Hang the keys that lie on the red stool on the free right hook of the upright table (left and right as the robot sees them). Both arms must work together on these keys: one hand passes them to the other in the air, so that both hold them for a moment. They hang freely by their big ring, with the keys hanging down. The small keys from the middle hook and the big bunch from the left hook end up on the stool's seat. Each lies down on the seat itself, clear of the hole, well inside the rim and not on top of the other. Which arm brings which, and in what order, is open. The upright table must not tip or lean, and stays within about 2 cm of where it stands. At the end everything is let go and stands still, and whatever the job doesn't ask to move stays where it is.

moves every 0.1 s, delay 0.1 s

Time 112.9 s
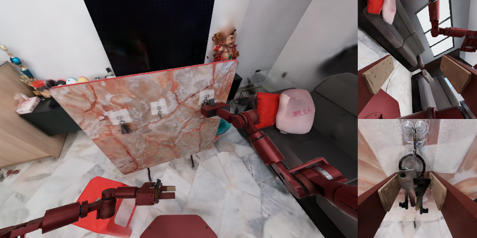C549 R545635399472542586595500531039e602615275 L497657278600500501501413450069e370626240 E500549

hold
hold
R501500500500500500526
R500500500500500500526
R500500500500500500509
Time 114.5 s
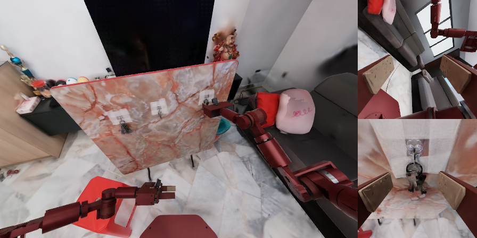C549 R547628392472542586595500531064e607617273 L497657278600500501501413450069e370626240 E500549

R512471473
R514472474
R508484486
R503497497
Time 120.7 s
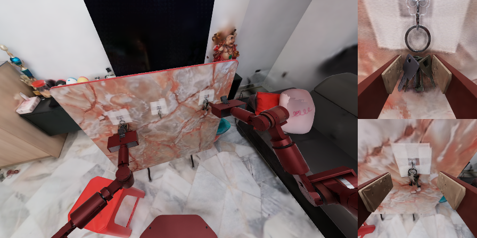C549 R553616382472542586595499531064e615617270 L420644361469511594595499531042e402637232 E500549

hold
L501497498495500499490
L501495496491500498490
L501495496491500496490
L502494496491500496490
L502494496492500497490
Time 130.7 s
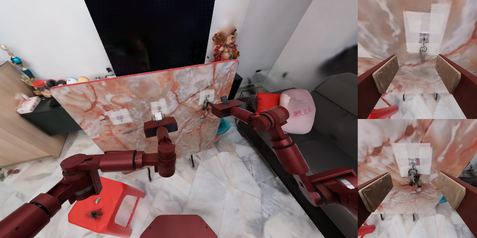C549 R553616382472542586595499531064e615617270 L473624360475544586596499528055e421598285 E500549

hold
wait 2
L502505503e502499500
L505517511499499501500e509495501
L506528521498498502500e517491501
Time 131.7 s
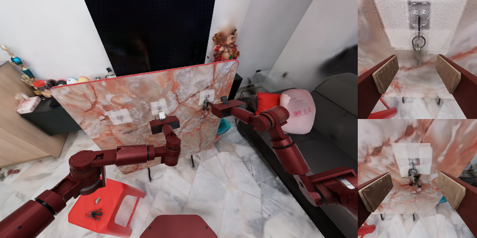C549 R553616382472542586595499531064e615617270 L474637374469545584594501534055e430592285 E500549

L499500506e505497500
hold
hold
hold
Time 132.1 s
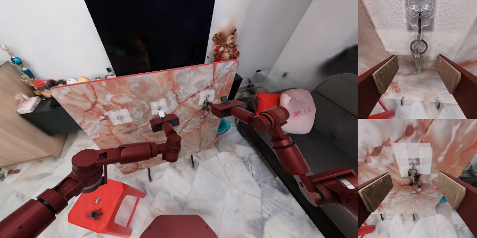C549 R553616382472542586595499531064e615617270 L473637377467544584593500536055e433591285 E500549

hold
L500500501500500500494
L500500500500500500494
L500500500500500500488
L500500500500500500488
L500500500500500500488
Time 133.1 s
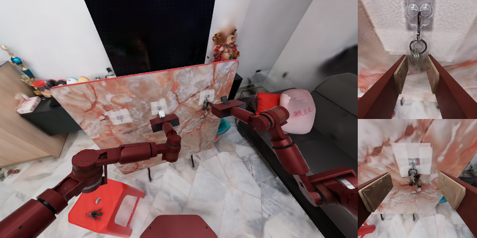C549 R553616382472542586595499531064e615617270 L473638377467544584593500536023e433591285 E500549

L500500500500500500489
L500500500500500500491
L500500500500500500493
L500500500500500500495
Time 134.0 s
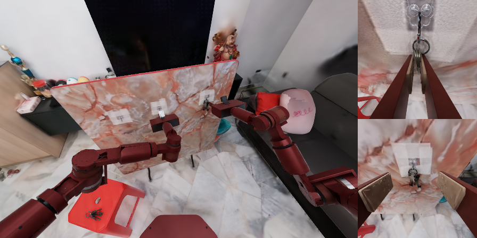C549 R553616382472542586595499531064e615617270 L473637377467544583593500536008e433591285 E500549

hold
hold
L501498498494500498490
L501497496487500496493
L501496495486500495494
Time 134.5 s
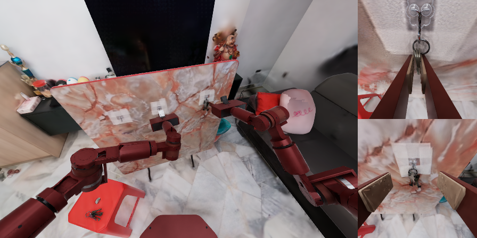C549 R553616382472542586595499531064e615617270 L473637376468550580593501536008e432589286 E500549

L501495495487500495494
L500495496488500496494
L501494497490500497494
L501494497491499497494
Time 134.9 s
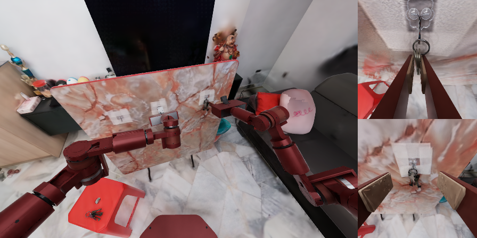C549 R553616382472542586595499531064e615617270 L473636374472567569594502535008e430584289 E500549

L501494497492499497494e500482506
L501494497494500498494e498484506
L501492498496500498494
L501493496496500498494
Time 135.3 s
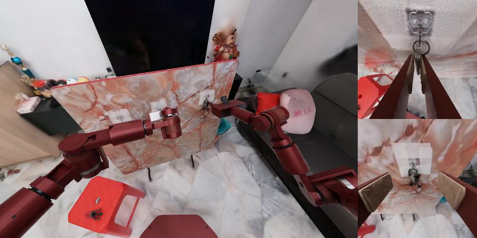C549 R553616382472542586595499531064e615617270 L474633373475575561593503536008e430578291 E500549

L501492495496500499494
L503490491497500499494
L504489487498501499494
L501480476499505500494e478488509
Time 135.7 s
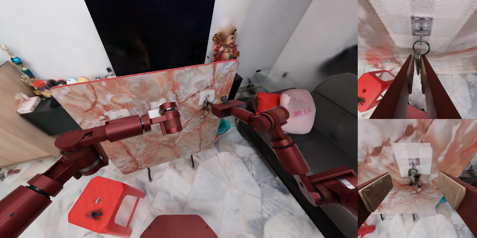C549 R553616382472542586595499531064e615617270 L475630369476578557594503535008e428575292 E500549

L499471467501509500494e467487512
L496468466502510501494
L498469465502510501494
L498469465502511500494
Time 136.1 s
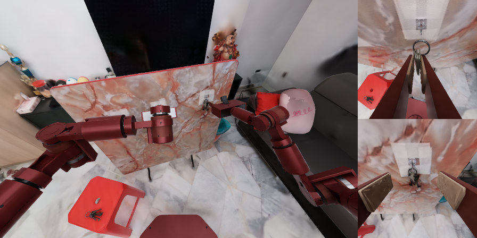C549 R553616382472542586595499531064e615617270 L475618355484578560597503523008e418571296 E500549

L499469464501511500494
L498483481501505500494
L498496497
L500499500
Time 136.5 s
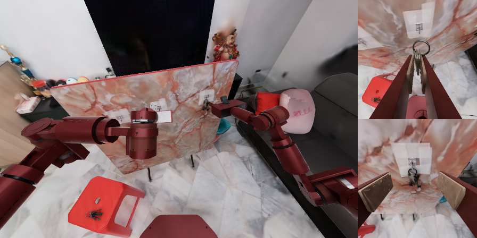C549 R553616382472542586595499531064e615617270 L475608345490577563599502512008e412569297 E500549

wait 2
L500501500e500500500
L499503500499501501494e499502500
L497506501498503502494e497504499
L495510502497504502494e494507499
L494513502497504503494e494509499
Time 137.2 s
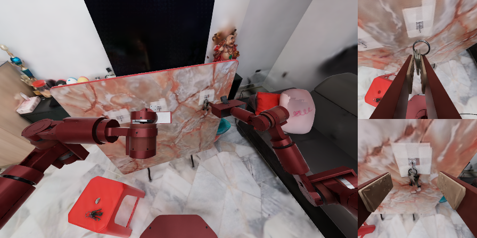C549 R553616382472542586595499531064e615617270 L474610345491578562599505509008e411570297 E500549

L493516502496505504494e493511498
L492518503496507504494e491512497
L490521503495508505494e488514497
L488524503495509506494e488516496
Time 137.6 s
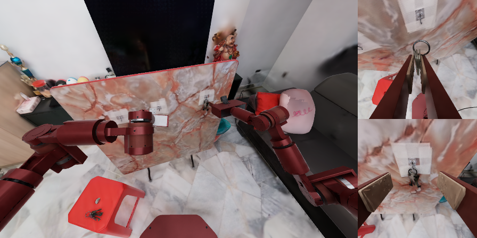C549 R553616382472542586595499531064e615617270 L470617346491581558599512499008e407575296 E500549

L487527502494510505494e486518495
L485530501494510506494e485519493
L484531501494511507494e486520492
L482533500493512506494e484521491
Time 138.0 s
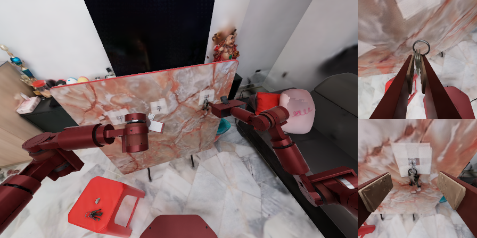C549 R553616382472542586595499531064e615617270 L465629347492585552596520481008e401582293 E500549

L480535499493513506494e482521490
L479537498494514507494e482521488
L477539496494514507494e482522487
L475540494493515507494e481522485
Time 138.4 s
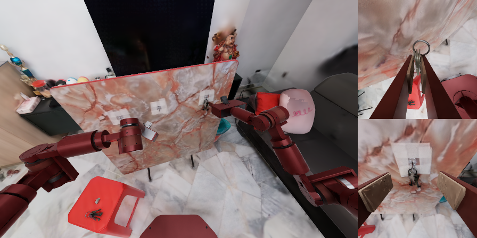C549 R553616382472542586595499531064e615617270 L456644346494589545587527459008e394592289 E500549

L474540493493515507494e481521484
L473541491494516507494e481520483
L471542489494516507494e480520481
L469542487494516507494e480520480
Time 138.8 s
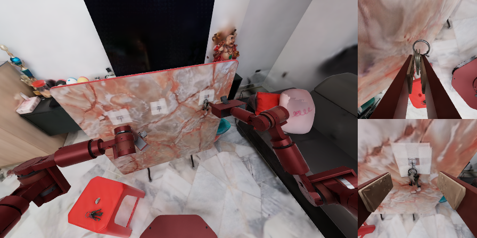C549 R553616382472542586595499531064e615617270 L445662342494593538571530436008e386600281 E500549

L468542485493517507494e480518478
L467541483493518507494e481517478
L467540481494518507494e481516477
L466539479494517507494e481514476
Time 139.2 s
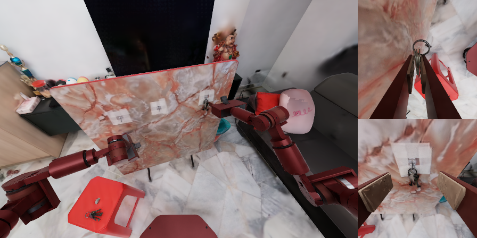C549 R553616382472542586595499531064e615617270 L432679336493595530547529417007e378608272 E500549

L465538477494517506494e481512476
L465537476494517506494e481511475
L465534475495517506494e483509476
L466532474495517506494e483508476
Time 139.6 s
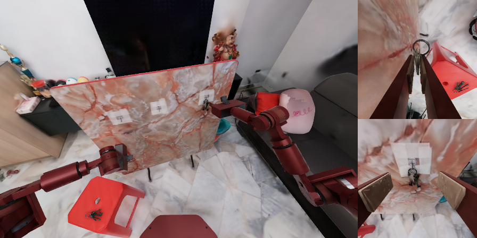C549 R553616382472542586595499531064e615617270 L417695326492597524519525405007e370613262 E500549

L466530474494517506494e485507477
L467527474494516506494e485505478
L468526473495515505494e485504478
L469523474495515504494e486503479
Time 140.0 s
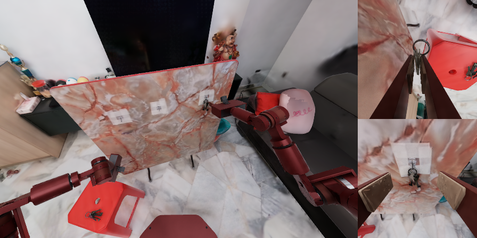C549 R553616382472542586595499531064e615617270 L403708315489598518492517402007e363616252 E500549

L470521475495514504494e487502480
L472519476495513504494e489501482
L475516477496513504494e490500484
L477513479496511503494e490499485
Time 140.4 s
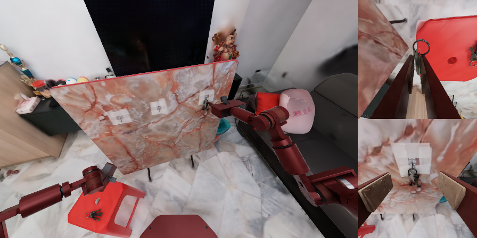C549 R553616382472542586595499531064e615617270 L390717304486598514470509405007e358617244 E500549

L479512481496510503494e492499487
L482510484497509503494e493499488
L486508486498507502494e494499490
L489506489498505501494e495499492
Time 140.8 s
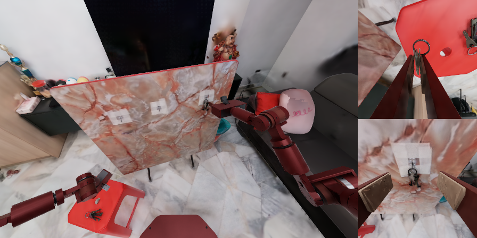C549 R553616382472542586595499531064e615617270 L382721296484598511455503411007e355617239 E500549

L491504492498504501494e497499495
L495502495e498499497
L498501498e499500498
hold
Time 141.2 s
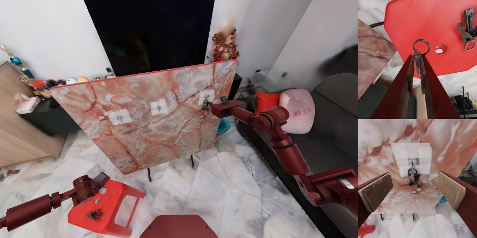C549 R553616382472542586595499531064e615617270 L379723294483598510451500413007e354616237 E500549

hold
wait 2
L500506500501500502494e504503501
L499523500502499506494e516511503
L499538499504499509494e528519504
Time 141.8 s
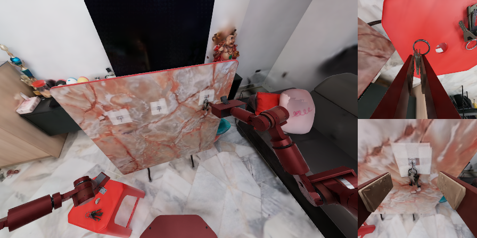C549 R553616382472542586595499531064e615617270 L378725294480597511452500412007e356618237 E500549

L502541499506500510494e534522502
L507535499506502509494e534519501
L507521500504502505494e523512501
L504507501e508504500
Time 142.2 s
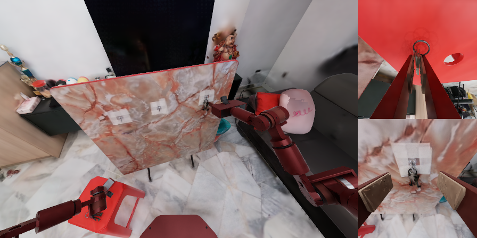C549 R553616382472542586595499531064e615617270 L379741294468593518452501412007e368625238 E500549

L501502500
hold
hold
hold
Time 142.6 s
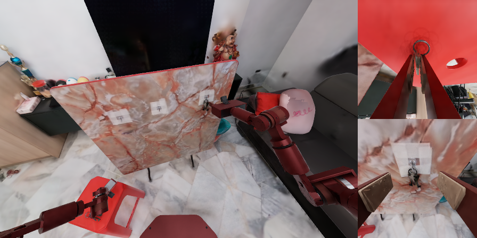C549 R553616382472542586595499531064e615617270 L380742294467593519451501413007e370626238 E500549

hold
L500499500500500500530
L500499500500500500530
L500500501500500500511
hold
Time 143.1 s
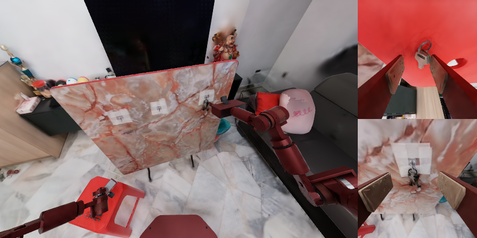C549 R553616382472542586595499531064e615617270 L380742294467593519451501413037e369626238 E500549

hold
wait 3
L500487500
L500475501
L498466501496500495500
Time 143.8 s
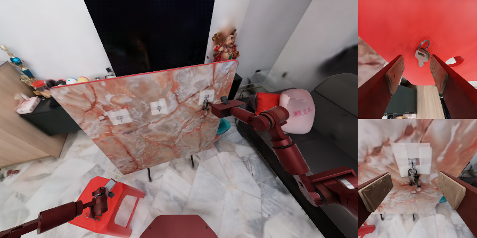C549 R553616382472542586595499531064e615617270 L380738293468593519451501413037e367625238 E500549

L501461500493501489500
L499459501493500486500
L499460500492499485500
L499458500491499485500
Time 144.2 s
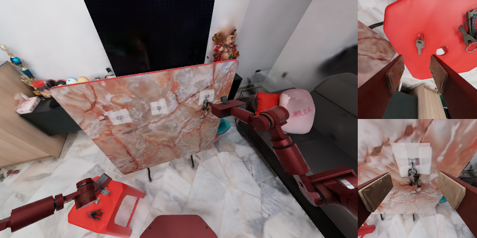C549 R553616382472542586595499531064e615617270 L381722293484598510450500414037e354616237 E500549

L500458501491499485500
L498477501495499492500
L500495501
hold
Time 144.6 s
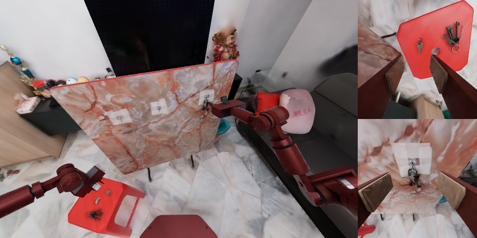C549 R553616382472542586595499531064e615617270 L380709294500600501451500413037e345608238 E500549

hold
hold
hold
hold
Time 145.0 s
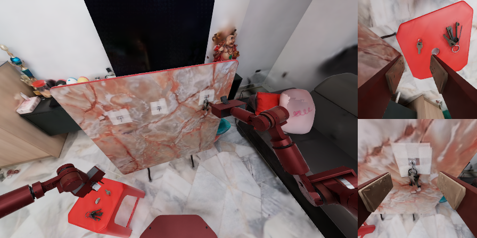C549 R553616382472542586595499531064e615617270 L380709294500600500451500413037e345608238 E500549

hold
hold
hold
hold
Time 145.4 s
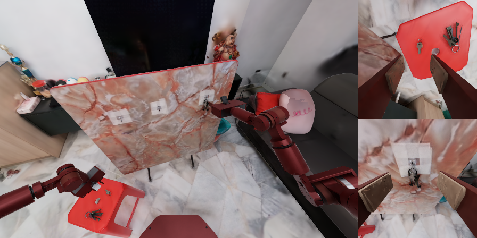C549 R553616382472542586595499531064e615617270 L380709294500600500451500413037e345608238 E500549

hold
hold
hold
hold
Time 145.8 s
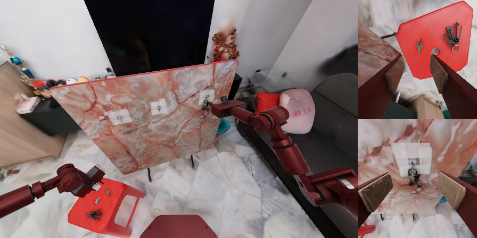C549 R553616382472542586595499531064e615617270 L380709294500600500451500413037e345608238 E500549

done
